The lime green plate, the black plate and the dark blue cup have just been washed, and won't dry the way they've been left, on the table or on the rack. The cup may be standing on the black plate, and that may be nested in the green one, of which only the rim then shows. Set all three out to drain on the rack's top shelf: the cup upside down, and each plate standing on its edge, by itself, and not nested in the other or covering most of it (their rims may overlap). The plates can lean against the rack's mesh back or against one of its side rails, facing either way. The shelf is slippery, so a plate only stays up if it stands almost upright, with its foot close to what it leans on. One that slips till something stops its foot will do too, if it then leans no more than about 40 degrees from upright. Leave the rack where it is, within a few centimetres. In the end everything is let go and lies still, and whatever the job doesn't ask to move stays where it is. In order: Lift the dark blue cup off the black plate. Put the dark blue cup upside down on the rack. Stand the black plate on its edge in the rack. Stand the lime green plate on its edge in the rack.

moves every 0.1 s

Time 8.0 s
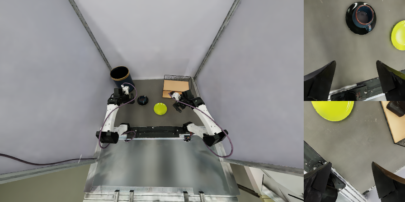C560 R553687339467586538560488579088 L434686356525576561597483482087

L505508511498500505500
L509517523496501509500
L512522530495501512500
L512519539497500513474
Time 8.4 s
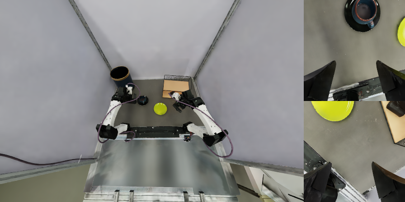C560 R553687339467586538560488579088 L437695358520584551597489479084

L511511545500499514474
L512502547503500512481
L513503549504500512474
L513507547503500513475
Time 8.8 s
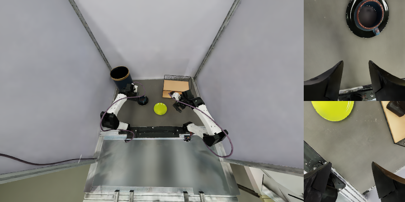C560 R553687339467586538560488579088 L441701367511589545597500476055

L512507543503500512482
L513511543503500513500
L511512541503499513500
L510511539503499513500
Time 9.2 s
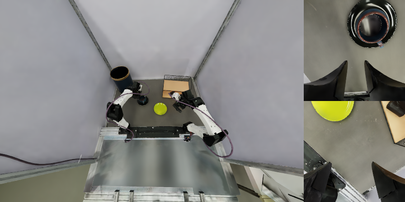C560 R553687339467586538560488579088 L445710377498592539595513473037

L508505532504499510500
L506502527505499508500
L505499525506499507500
L506499525506499506500
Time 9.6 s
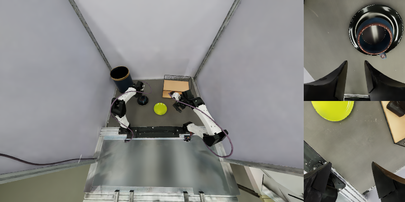C560 R553687339467586538560488579088 L447715382490592538594521472037

L506501524505499506500
L505500521505499505500
L505498520505499504500
L505496519505499504500
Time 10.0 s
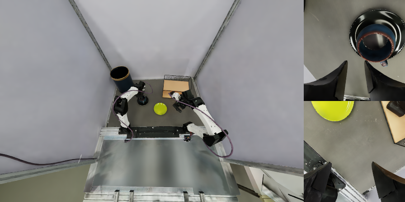C560 R553687339467586538560488579088 L447718385486592537593526472037

L506496519505499504500
L506497518505499504500
L505497515504499503500
L503495512504499502500
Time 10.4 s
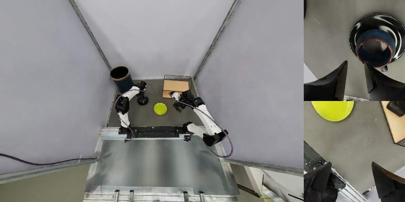C560 R553687339467586538560488579088 L448720387482591537591529471037

L503492512505499501500
L502491511505499500500
L503491511505499500500
L503491510505499500500
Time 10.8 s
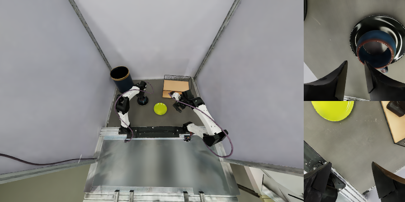C560 R553687339467586538560488579088 L448720388482591537591530472037

L503491510504499500500
L503495507503499500500
L502498504
hold
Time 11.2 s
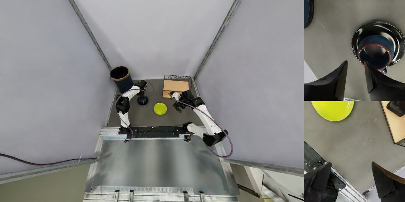C560 R553687339467586538560488579088 L449717390481589541591531473037

L500502499
L499502499
L500501499
hold
L498512499
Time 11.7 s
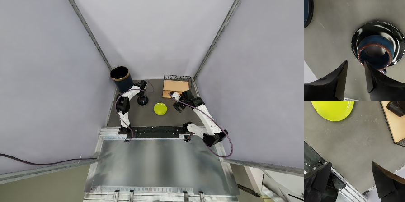C560 R553687339467586538560488579088 L449717390481589541591531474037

L496520498500499500500
L494528497
L492530495498498500500
L493525497
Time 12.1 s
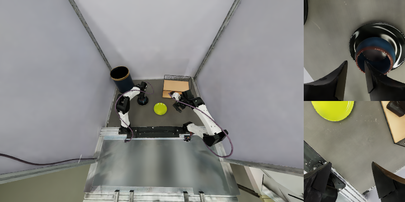C560 R553687339467586538560488579088 L449723390481589541592531474037

L495520498
L495518498
L494518497
L494518496
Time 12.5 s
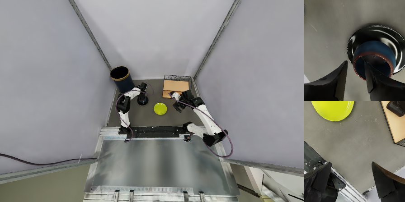C560 R553687339467586538560488579088 L449726391482589542592531475037

L493518495
L493518495
L493515495
L493512495
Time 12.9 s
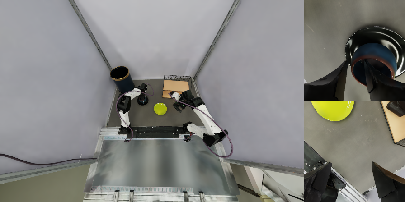C560 R553687339467586538560488579088 L449729391482589542592531475037

L493510495
L492509494
L492509494
L492509493497499501500
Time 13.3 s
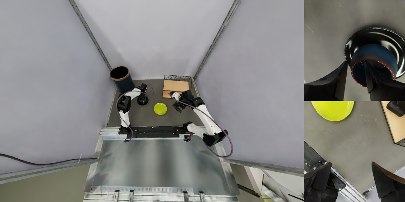C560 R553687339467586538560488579088 L449729391482589543592531475037

L493507494
L496504497
L498502499
hold
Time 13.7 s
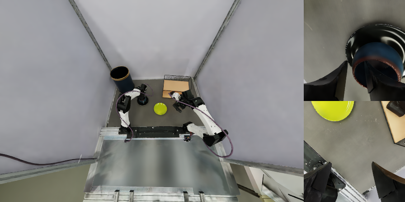C560 R553687339467586538560488579088 L447731390481589541592531476037

hold
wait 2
L501500499500501500463
L501500499500501500463
L501500500500501500476
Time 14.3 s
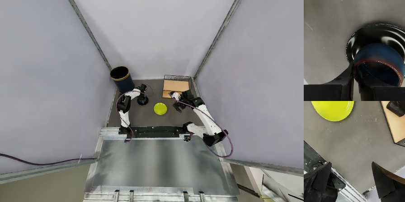C560 R553687339467586538560488579088 L447731390480589541592531475007

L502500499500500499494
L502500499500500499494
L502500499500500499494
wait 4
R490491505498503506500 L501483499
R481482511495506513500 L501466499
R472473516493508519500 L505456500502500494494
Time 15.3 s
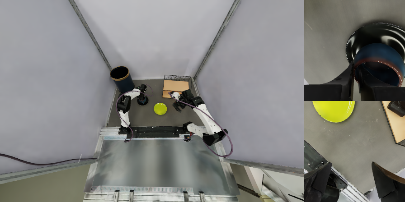C560 R552687339466586537561490578088 L447731390480589540592531475008

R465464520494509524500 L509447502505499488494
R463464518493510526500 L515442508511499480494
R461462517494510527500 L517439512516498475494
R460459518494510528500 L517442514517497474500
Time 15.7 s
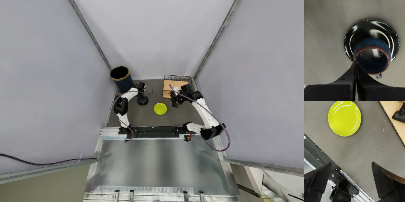C560 R543679345453582533569512571088 L451719388495590544596517476000

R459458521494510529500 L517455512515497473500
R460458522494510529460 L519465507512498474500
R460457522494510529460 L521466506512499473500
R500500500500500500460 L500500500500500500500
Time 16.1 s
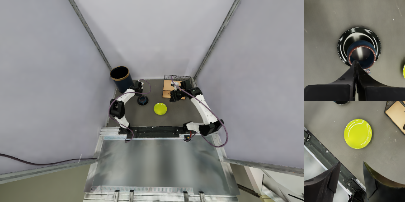C560 R534672350440573533572532562048 L454712389512585551598498480000

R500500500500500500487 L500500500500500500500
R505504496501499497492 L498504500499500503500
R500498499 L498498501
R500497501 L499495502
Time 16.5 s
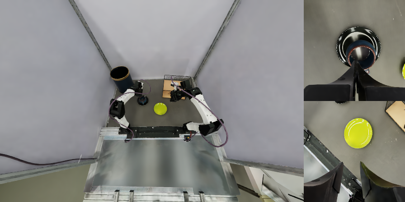C560 R535673349441574532572531562037 L454714388512586550598498480000

R500497501 L499495502
R500497501 L499495502
R500497501 L495497501499501509514
R500497501 L492499499498502516512
R500497501 L489500498496503522524
R500497501 L489500499495504525513
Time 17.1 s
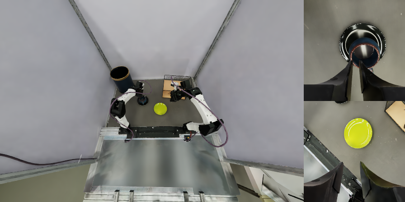C560 R535673349441574532572531562037 L453715387503588547597508478020

R500497501 L487501499495504526521
R500498501 L485502499495503527513
R499498501 L485511501496502521509
L488516503498501515500
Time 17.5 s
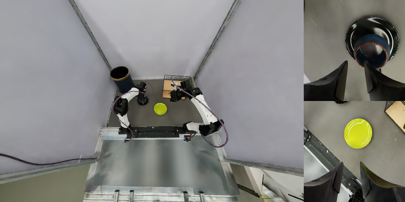C560 R535673349441574532572531562037 L451718386488590542593525474036

L490518505500501509500
L492518506501500506500
L494516506501500504500
L495515507502500503500
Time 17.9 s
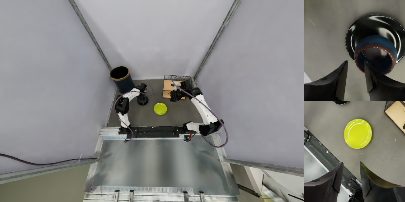C560 R535673350441574533572531562037 L449724386484590541592529472036

L496513507502500503500
L496511506502500503500
L496511506502500503500
L496511505502500503500
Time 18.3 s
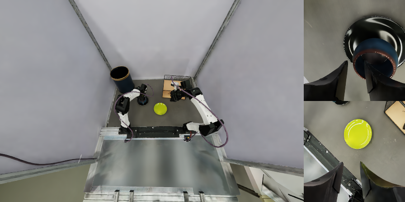C560 R535673350441574533572530562037 L449727387484590542591529472036

L495512505
L496510505
L496507505
L496504505
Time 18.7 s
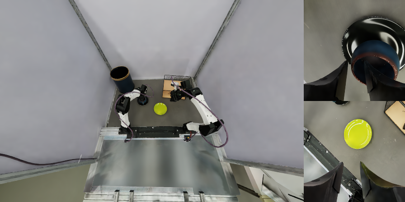C560 R535673350441574533572530562037 L449730387484589542591530472036

L495502505
L495502504
L495502503
L495502503
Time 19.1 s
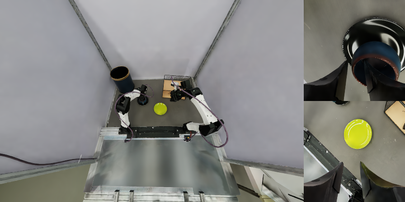C560 R535673350441574533572530562037 L449730387483589542591531472036

L497501502
L498500502
hold
hold
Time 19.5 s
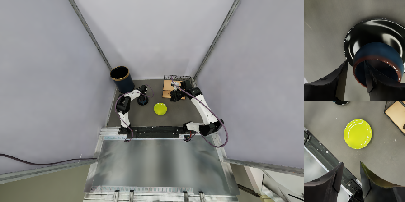C560 R535673350441574533572530562037 L448730388481588543590532472036

hold
hold
L500499500500500499464
L500499500500500499464
L501499500500500499476
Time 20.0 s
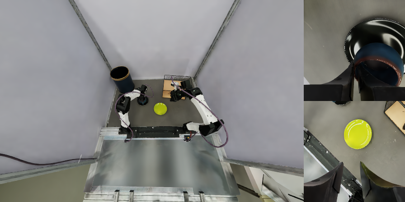C560 R535673350441574533572530562037 L448730388481588543590533472007

L501499500500500499494
L501499500500500499494
L501499500500500499494
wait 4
L501491500
L501484500
L501477500
L501469500
L503471502
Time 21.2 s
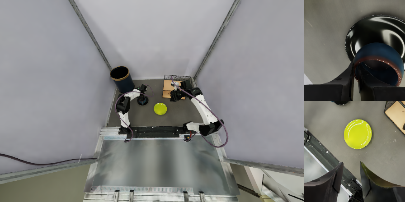C560 R535673350441574533572530562037 L447729387480590540590532472007

L504474503
L503478503503500498494
L503479503503500498494
L504479504504500498494
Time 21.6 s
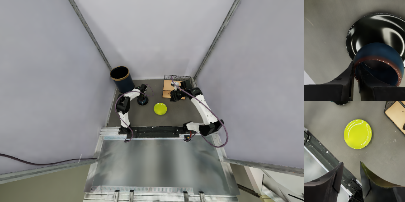C560 R535673350441574533572530562037 L447728386480590539590532471007

L504479505504500498494
L504480506505500498494
L503485504504500498494
L502492502
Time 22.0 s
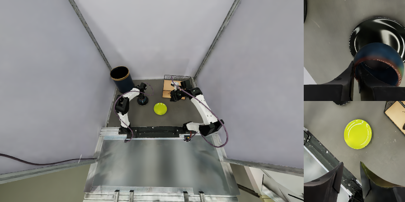C560 R535673350441574533572530562037 L448722388482589543591532472007

hold
L501504499
L501504499
L501504500
L501504500
L501504500
L501504500
L501503500
L500503500
L500503500
L500503500
L500503500
L500503500
L500503500
L500503500
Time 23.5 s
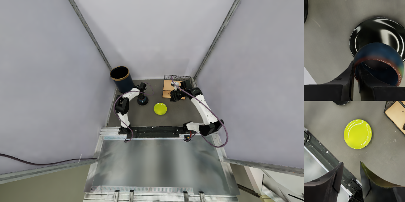C560 R535673350441574533572530562037 L448722388482589543591532473007

L500503500
hold
hold
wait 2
R492490503497501507500 L502489500501500498494
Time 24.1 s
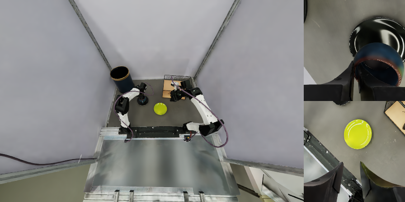C560 R535672350441573533572530562037 L448723388482589542591532473007

R483480506495503513500 L504477499502500495494
R474471508494504520500 L509470499505499489494
R469468507492505524500 L512463498508498482494
R467466507491505526500 L515458498511497477494
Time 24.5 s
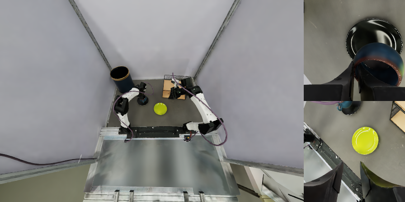C560 R529666352433566533570543557037 L451719388489589544593524473007

R465463508491505527500 L515456498513496474494
R464462509491505527500 L515462498513496474494
R464461508492504527500 L516469497512497474494
R464460508492504528500 L519471498512497473494
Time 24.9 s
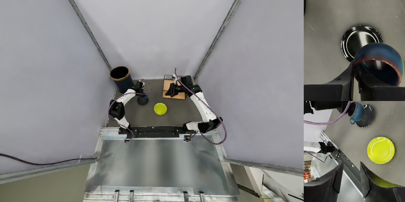C560 R521657356422552535563562547037 L454710387506585553598506479007

R463458508493503528500 L520469500513497472494
R464458508492504528500 L521464503514497471494
R464461508492504528500 L521461504515497470494
R473473505493502520500 L522459505516497470494
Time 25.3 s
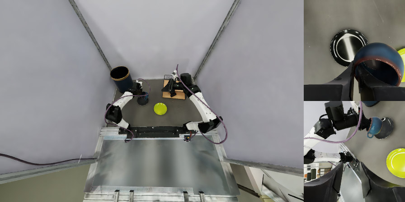C560 R512646358414534538548578540037 L458704385522577560598486483007

R482487503495500513500 L522459504516498470494
R491496501496499507500 L523458504516498470494
R494502500497498504500 L523457505517498469494
R495505498497497502500 L523455506517498469494
